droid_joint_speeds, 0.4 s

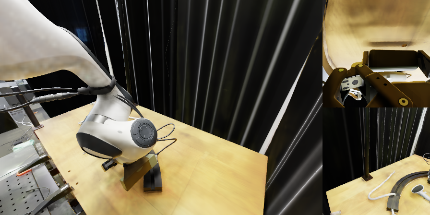R joints -68 34 34 -135 22 140 -143, 401 -115 26, 3 62 -79, -100 4 0, 72. Camera 243 -503 480, 67 57 -49, 64 -77 -3

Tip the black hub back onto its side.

[0.00, 0.04, -0.01, 0.02, -0.01, 0.01, -0.01, 0.63]
